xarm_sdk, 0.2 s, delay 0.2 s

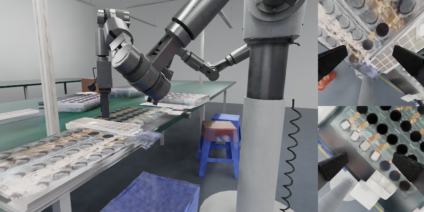R 522 30 95, 27 28 -92, 71 -70 0, 94. L 515 410 115, 1 1 -100, 69 -73 0, 94. Camera 30 966 266, 43 -88 -18, -90 -43 -1
right.set_servo_cartesian([522.2, 29.6, 94.9, -179.8, -22.6, 45.2])
right.set_gripper_position(847)
left.set_servo_cartesian([515.3, 410.1, 115.2, -179.8, -0.9, 43.5])
left.set_gripper_position(847)

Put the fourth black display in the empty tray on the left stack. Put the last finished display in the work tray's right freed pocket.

right.set_servo_cartesian([521.2, 30.4, 97.3, -179.8, -22.8, 45.3])
right.set_gripper_position(850)
left.set_servo_cartesian([513.9, 410.0, 117.2, -179.8, -0.9, 43.5])
